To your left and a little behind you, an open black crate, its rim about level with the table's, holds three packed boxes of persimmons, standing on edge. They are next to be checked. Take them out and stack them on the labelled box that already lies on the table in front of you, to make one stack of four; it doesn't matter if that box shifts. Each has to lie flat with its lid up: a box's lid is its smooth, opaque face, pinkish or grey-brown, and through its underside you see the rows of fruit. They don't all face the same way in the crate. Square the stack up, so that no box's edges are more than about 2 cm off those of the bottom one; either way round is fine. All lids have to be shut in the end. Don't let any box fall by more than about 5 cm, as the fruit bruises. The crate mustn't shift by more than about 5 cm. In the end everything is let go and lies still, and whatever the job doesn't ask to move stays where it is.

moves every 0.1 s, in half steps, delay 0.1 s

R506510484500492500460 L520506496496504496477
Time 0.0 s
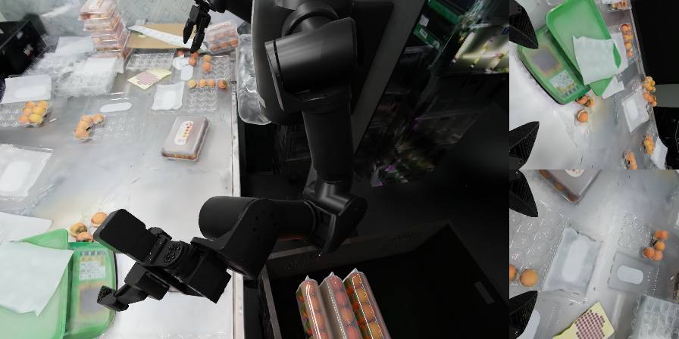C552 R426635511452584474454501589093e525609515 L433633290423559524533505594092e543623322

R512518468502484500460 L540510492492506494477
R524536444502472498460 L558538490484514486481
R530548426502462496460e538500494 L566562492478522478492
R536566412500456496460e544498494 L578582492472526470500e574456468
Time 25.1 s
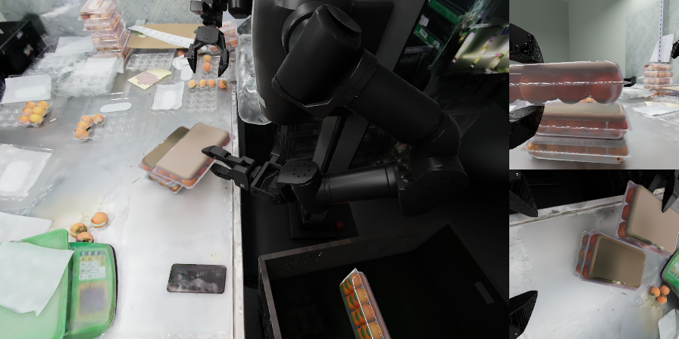C552 R454635460485580442403500525093e540600521 L461648378412504547504600498051e587596331

L470498552506502506490
L476494520
L490492508e490508488
L496492502e494500484
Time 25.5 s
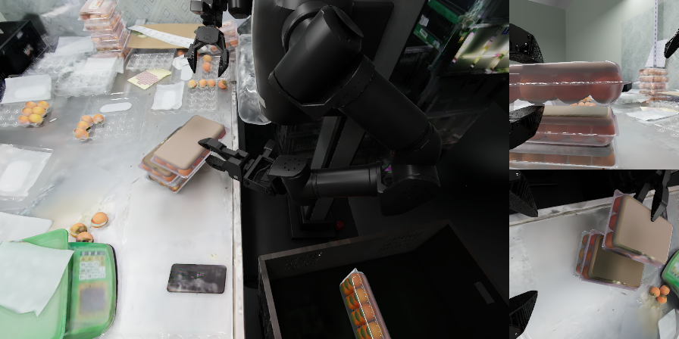C552 R454635460485580442403500525093e540600521 L456649386412500548501600500051e583603333

L498492504
L498490504
L498490502
L498492502
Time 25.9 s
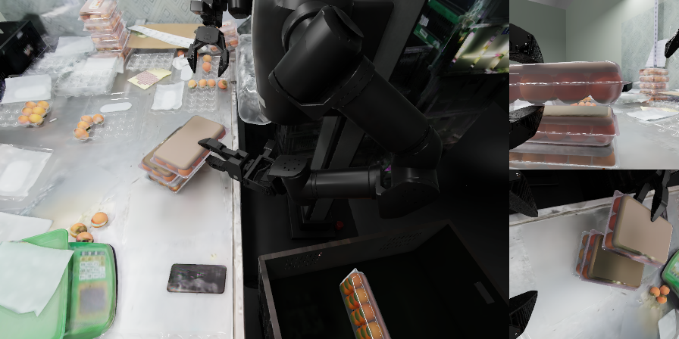C552 R454635460485580442403500525093e540600521 L456649386412500548501600500051e582603331

L498492502
L498494502
L498496500
hold
hold
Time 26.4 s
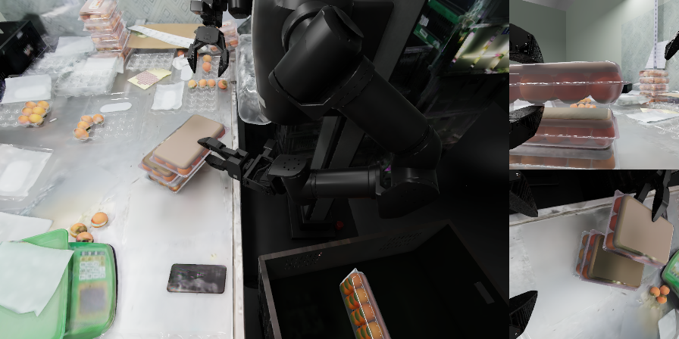C552 R454635460485580442403500525093e540600521 L456648387412500548500600501051e582603332

hold
L482506508
L466514516
L452526522
L448532526498500498490e450544496
L464530520e458532484
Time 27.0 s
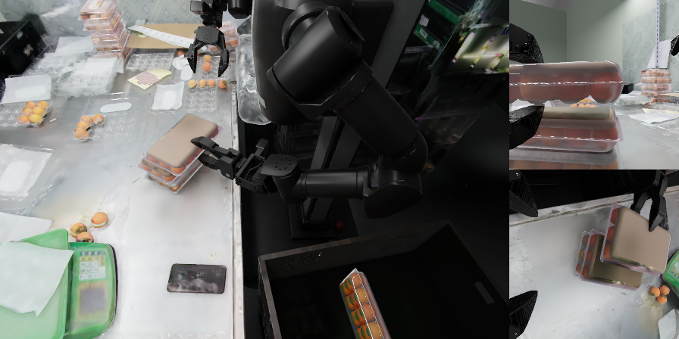C552 R454635460485580442403500525093e540600521 L449651389412499547499600501051e577608333

L484528514
L496530508
L496526502
L498516500e488506488
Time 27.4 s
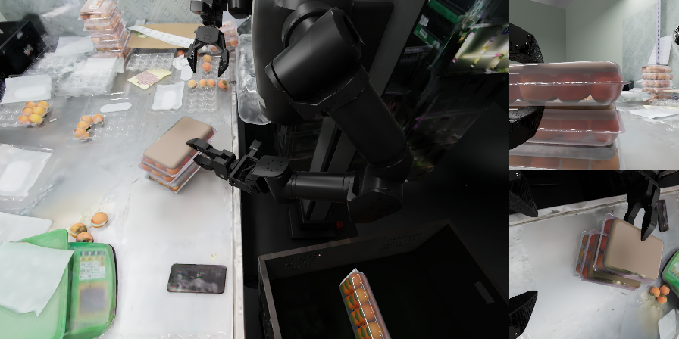C552 R454635460485580442403500525093e540600521 L445655392412500548500600500051e571613332

L500510500e492502486
L502506502
L502506502
L502504500
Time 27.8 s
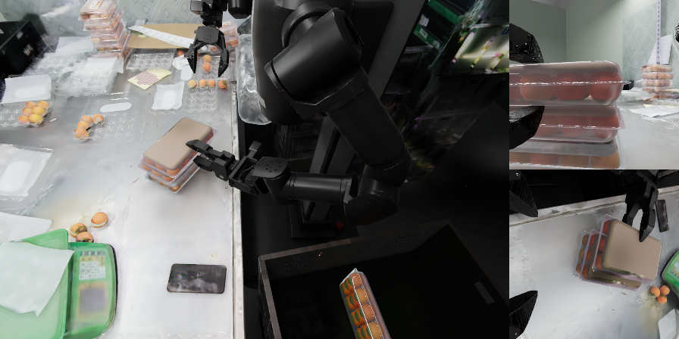C552 R454635460485580442403500525093e540600521 L445656392412500548500600500051e570613331

L500504498
L500504498
L500504498
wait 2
L502502500500500500528
L500502500500500500528
L500502500500500498524
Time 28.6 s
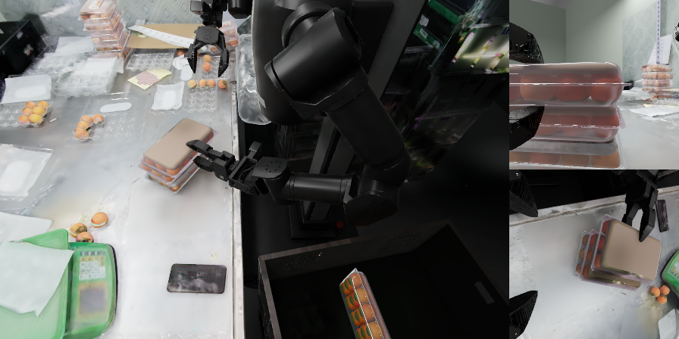C552 R454635460485580442403500525093e540600521 L445656392412499548499600500059e570614331

L502504500500500498511
L502504500
L504506500
L504506500
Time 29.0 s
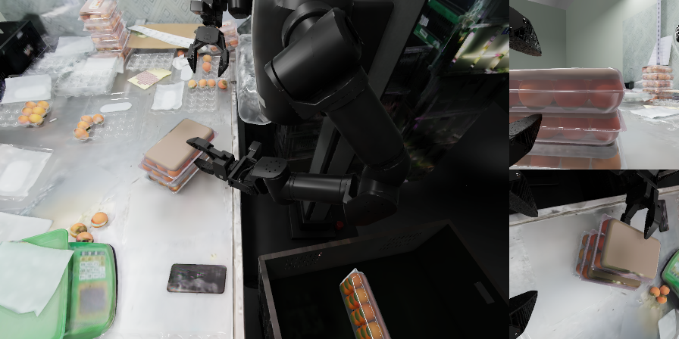C552 R454635460485580442403500525093e540600521 L444656392412499548499600501077e570614331

L502504500
L520502490
L538502480
L552496474
